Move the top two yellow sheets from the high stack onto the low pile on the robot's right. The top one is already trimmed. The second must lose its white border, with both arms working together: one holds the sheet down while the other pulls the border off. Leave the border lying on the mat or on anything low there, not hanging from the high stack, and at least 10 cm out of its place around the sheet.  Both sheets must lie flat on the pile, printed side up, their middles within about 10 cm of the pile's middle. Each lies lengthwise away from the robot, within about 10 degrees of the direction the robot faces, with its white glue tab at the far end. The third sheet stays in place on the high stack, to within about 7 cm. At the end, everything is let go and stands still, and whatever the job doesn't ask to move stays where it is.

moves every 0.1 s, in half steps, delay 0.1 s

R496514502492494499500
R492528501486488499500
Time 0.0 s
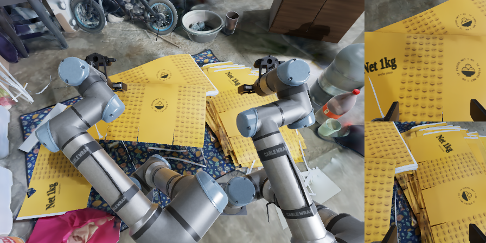C559 R582663385498588547600501502088 L432659386498587550600501503088

R480566502464470497500
R469600505446454495500
R460634502428436502500
R452656500415424509500
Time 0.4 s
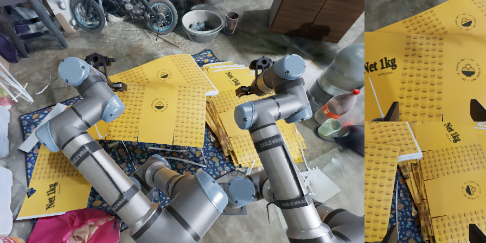C559 R579671386494595532599501515088 L432659386498587550600501503088

R448664495410418522500
R447664491407418536500
R447658489409422556500
R449650491412430571500
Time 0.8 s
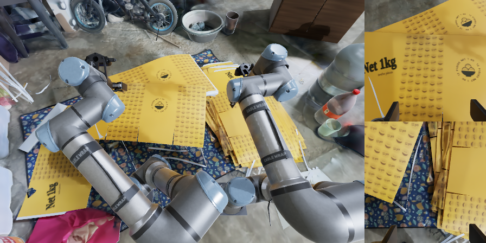C559 R573691385482598490587521544088 L432659386498587550600501503088

R452638502420442589495
R453630512427456602495
R459626531438474613494
R466624547447490622490
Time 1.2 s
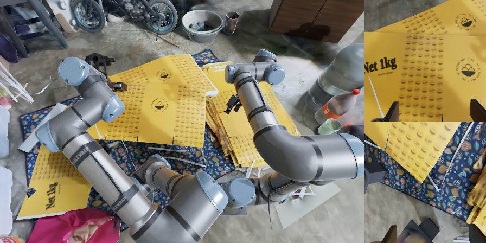C559 R568706384460580455564560549086 L432659386498587550600501503088

R478630572459512625500
R488636591469530624500
R474634592479538605500
R456628587485540585500
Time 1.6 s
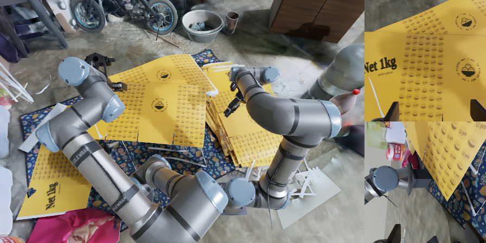C559 R564721391429540442524591533079 L432659386498587550600501503088

R426612566491530555500
R402594546495520534500
R405570528499512516500
R416552515499506508500
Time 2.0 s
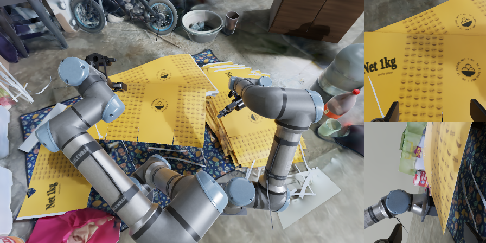C559 R556735400414515451501596527077 L432659386498587550600501503088

R443534507
R464520503
R480512502
R490506501
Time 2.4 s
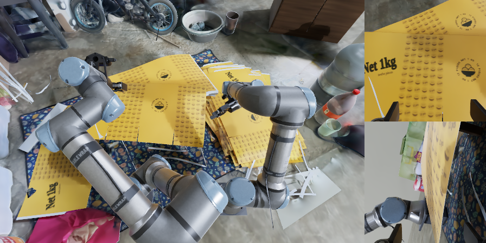C559 R549740401413513453499596527077 L432659386498587550600501503088

R496504500
hold
hold
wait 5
R494500501
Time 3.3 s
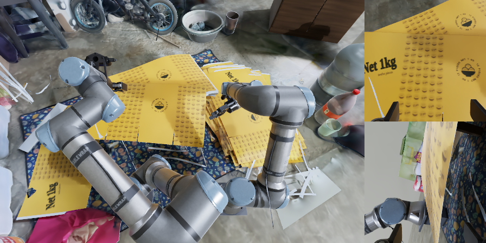C559 R548740401413512453499596527077 L432659386498587550600501503088

R488498501
R468498503500500500490
R451496504500500500490
R439494505500500500481
R431492506500500500481
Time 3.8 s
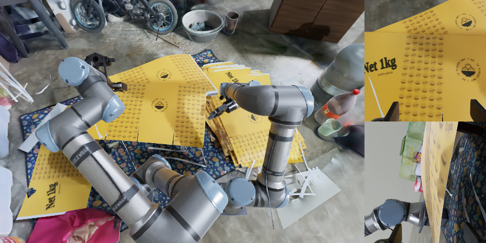C559 R544741401413512453499596526073 L432659386498587550600501503088

R439492505500500500483
R449492506500500500488
R466492503500500500462
R478492502502500500467
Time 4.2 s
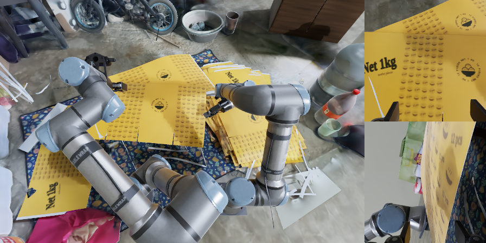C559 R537740402413512453499597526057 L432659386498587550600501503088

R488490501502500500460
R494490501502500500460
R498490502502500500460
R498490502500500500470
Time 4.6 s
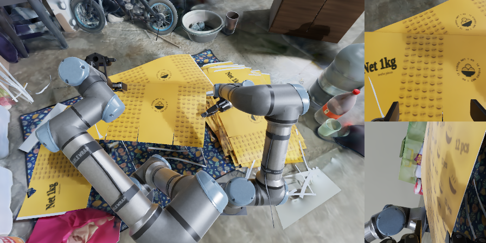C559 R535739402413512453499596526021 L432659386498587550600501503088

R500490502500500500479
R500490502500500500484
R498476502500500498490
R498464502501502494500
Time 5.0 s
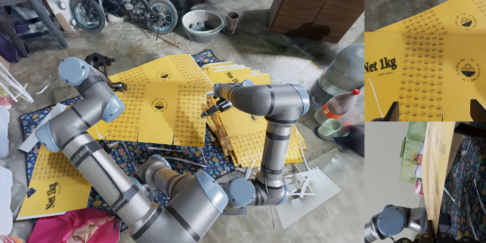C559 R535739402413512453499597526002 L432659386498587550600501503088

R498428504499506488500
R496396504500512480500
R496358504498516474498
R494332505497520468498
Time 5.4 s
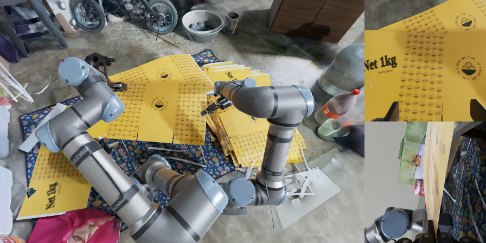C559 R535730403412517455506597525002 L432659386498587550600501503088

R497310506497522468498
R499298506497526470498
R505284508498530478498
R511274511497534484498
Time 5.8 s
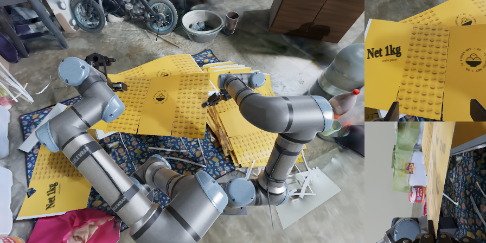C559 R534708404411528463521595522002 L432659386498587550600501503088

R517266514499538492498
R521260516500542498498
R523256516502544500498
R525254516504544502498
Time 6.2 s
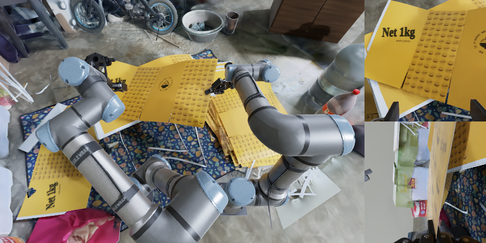C559 R536680406408531478528594517002 L432659386498587550600501503088

R533256517504544504498
R539258517505544506498
R558266523507546509498
R576274527511548511498
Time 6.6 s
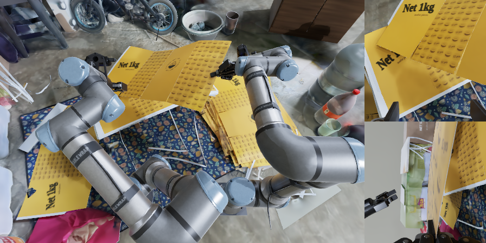C559 R540652409405530496529595513002 L432659386498587550600501503088

R604288533515550513498
R625298537517552516498
R637312540519552518498
R643322541521552518498
